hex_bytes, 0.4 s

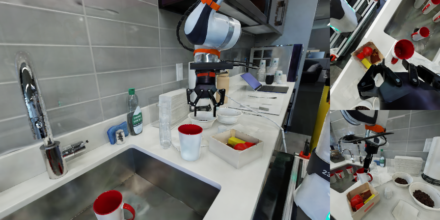R 139 208 553, -7 93 -35, -99 -1 16, 64. Camera 354, -1 31 95, 100 4 0

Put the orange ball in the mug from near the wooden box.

8326EA8888F780A48E436
